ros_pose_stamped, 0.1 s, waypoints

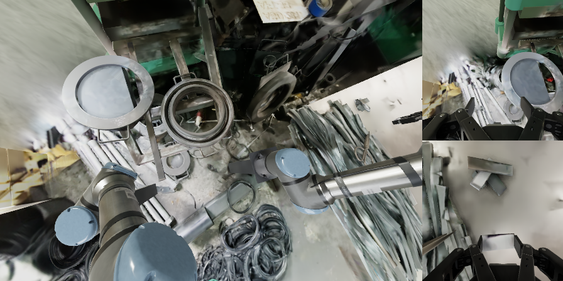R 42 -1151 110, 2 0 -100, 12 -99 0, 62. L 370 447 405, 44 -1 -90, 0 -100 1, 88. Camera 72 2 759, 16 -16 -97, -26 -96 12
right_pose: {position: {x: 0.0416, y: -1.1514, z: 0.1105}, orientation: {x: 0.998, y: 0.058, z: 0.010, w: 0.001}}
right_gripper: {position: 0.0618}
left_pose: {position: {x: 0.3701, y: 0.4467, z: 0.4054}, orientation: {x: 0.974, y: 0.001, z: 0.227, w: 0.007}}
left_gripper: {position: 0.0876}

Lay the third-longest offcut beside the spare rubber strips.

right_pose: {position: {x: -0.0418, y: -1.1866, z: 0.0898}, orientation: {x: 0.997, y: 0.054, z: 0.046, w: -0.003}}
right_gripper: {position: 0.0221}
